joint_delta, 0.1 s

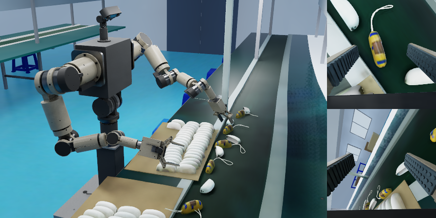R joints 102 -95 74 90 -21 -25 -97, 555 -370 152, 97 15 -17, -8 -47 -88, 76. L joints -134 -109 132 -41 16 83 -104, 621 333 47, 41 36 -84, 82 -55 16, 76. Camera 948 -1674 861, -32 88 -34, 94 34 0

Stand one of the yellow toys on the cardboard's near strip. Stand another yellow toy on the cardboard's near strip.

R589522506408584429590500
